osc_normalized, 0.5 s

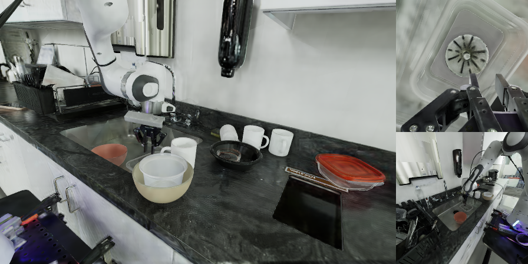R 533 79 112, -3 6 -100, -39 92 7, 25. Camera 16 -461 490, 80 48 -36, 54 -84 8

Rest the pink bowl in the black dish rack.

[-0.080, 0.317, 0.087, 0.144, 0.061, 0.005, 0.14]
